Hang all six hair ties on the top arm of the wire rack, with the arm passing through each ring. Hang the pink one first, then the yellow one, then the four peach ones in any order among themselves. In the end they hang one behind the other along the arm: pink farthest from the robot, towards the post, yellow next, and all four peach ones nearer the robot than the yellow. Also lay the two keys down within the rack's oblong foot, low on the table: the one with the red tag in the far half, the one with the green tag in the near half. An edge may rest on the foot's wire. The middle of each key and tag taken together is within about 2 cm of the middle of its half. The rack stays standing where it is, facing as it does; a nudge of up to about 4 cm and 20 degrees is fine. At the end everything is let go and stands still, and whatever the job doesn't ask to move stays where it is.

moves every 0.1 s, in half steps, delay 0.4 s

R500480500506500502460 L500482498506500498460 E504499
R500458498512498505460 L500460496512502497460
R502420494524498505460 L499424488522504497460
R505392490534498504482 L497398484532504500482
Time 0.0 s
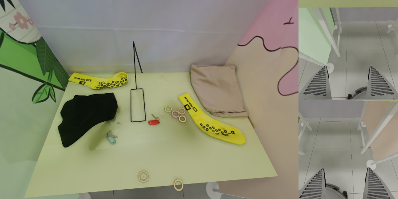C558 R576672192499587549600498506119e570565073 L457670190495586551600502507119e455565068 E500533

R505372484538496502492 L497378476538504502492
R505364480540496502500 L498370470538504502500
R505360482542496504500 L498368470538506502500
R503364482540496504500 L498370472540506500500
R503384484534498504500 L499390474534504500500
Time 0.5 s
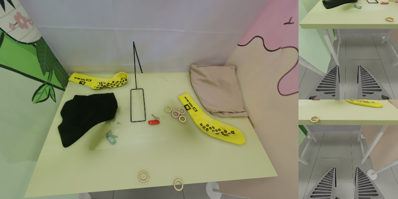C558 R577653193495576565600500507057e573561059 L457651190497574567600500505056e454561053 E500533

R503400486530498504500 L499408476526504499500
R503430488520498503500 L501436484518502499500
R500454492514498503500 L501458490512502501500
R500478496506500500500 L500480494506500500500
R500496496 L498492498
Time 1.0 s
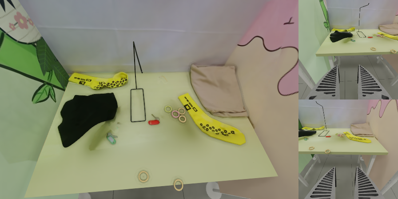C558 R578619191491548587599499510057e575550036 L456618185500547588600500501056e454549029 E500533

R500500498
hold
hold
R500504498
hold
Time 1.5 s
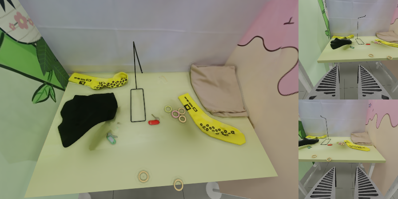C558 R578610190490541591599499511057e576546032 L456611183500541591600500500056e454545025 E500533

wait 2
B505500500
B510500500
B515501500
B518501500
B520501500
B521501500
B521501500
B522502500
B522502500
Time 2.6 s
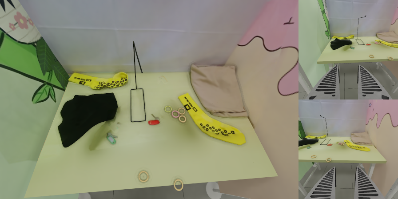C558 R578611192491541591599499511057e575546034 L456611186500541591600500500056e454545027 E500533

B522502500
B522502500
B522502500
B521502500
B521502500
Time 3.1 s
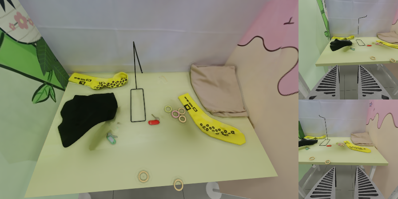C558 R577611198491541591599499511057e575546040 L455610192500541591600500500056e454545033 E500533

B521502500
B521502500
B522502500
B522502500
B522502500
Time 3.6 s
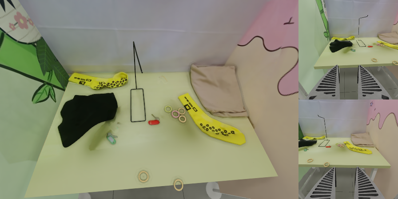C558 R577611204491541591599499511057e574546046 L455610198500541591600500500056e453545039 E500533

B522502500
B522503500
B521503500
B521503500
B521502500
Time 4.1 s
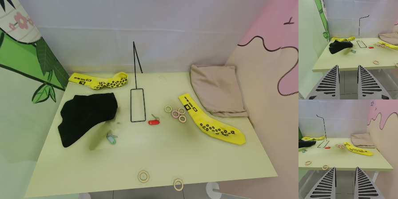C558 R576611210491541591599499511057e574546052 L454610204500541591600500500056e452545045 E500533

B521502500
B522502500
B522502500
B522502500
B522502500
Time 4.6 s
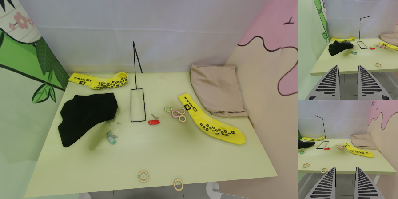C558 R575611216491541591599499511057e573546059 L453610210500541591600500500056e452545052 E500533

B522502500
B522502500
B521502500
B521502500
B521502500
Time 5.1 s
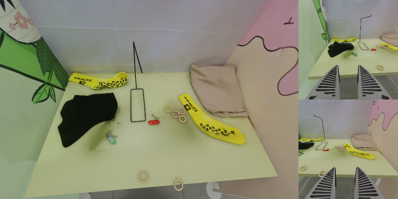C558 R575611223491541591599499511057e572546065 L453610217500541591600500500056e451545058 E500533

B521502500
B522502500
B522503500
B522503500
B522503500
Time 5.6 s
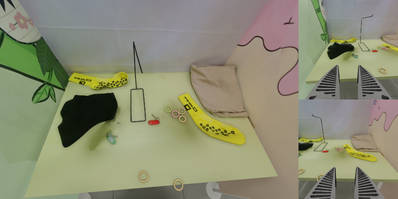C558 R574611229491541591599499511057e572546071 L452610223500541591600500500056e450545064 E500533

B522502500
B522502500
B521502500
B521502500
B521502500
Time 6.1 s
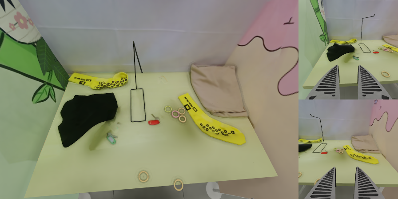C558 R573611235491541591599499511057e571546077 L452610229500541591600500500056e450545070 E500533

B522502500
B522502500
B522502500
B522502500
B522502500
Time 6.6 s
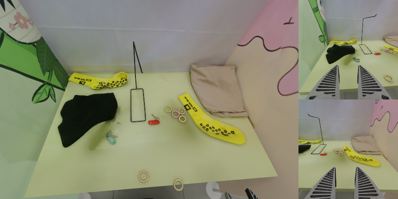C558 R573611241491541591599499511057e571546083 L451610235500541591600500500056e449545076 E500533

B521502500
B521502500
B521502500
B521503500
B522503500
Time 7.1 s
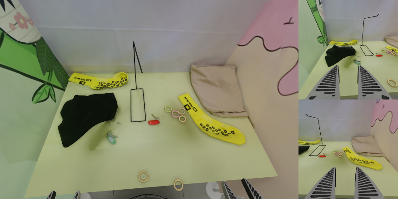C558 R572611247491541591599499511057e570546089 L450610241500541591600500500056e449545082 E500533

B522503500
B522502500
B522502500
B522502500
B522502500
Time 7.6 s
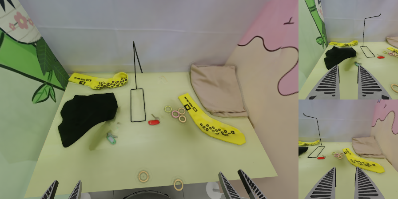C558 R572611253491541591599499511057e569546095 L450610247500541591600500500056e448545088 E500533

B521502500
B521502500
B521502500
B521502500
B522502500
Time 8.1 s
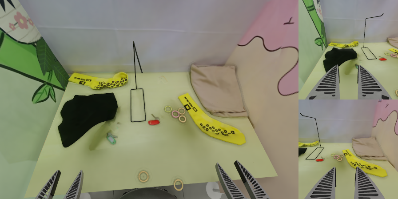C558 R571611259491541591599499511057e569546101 L449610253500541591600500500056e447545094 E500533

B522502500
B522502500
B522502500
B522502500
B521502500
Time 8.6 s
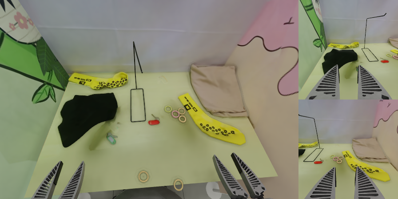C558 R570611265491541591599499511057e568546107 L449610259500541591600500500056e447545100 E500533

B521503500
B521503500
B521503500
B522502500
B522502500
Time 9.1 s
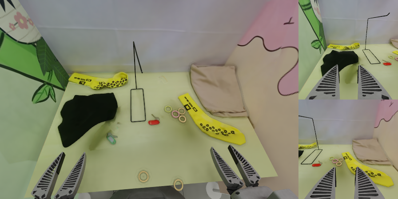C558 R570611272491541591599499511057e568546114 L448610266500541591600500500056e446545107 E500533

B522502500
B522502500
B522502500
B522502500
B521502500
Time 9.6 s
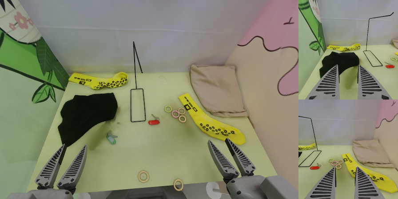C558 R569611278491541591599499511057e567546120 L447610272500541591600500500056e445545113 E500533

B521502500
B521502500
B517502500
B512502500
B507502500
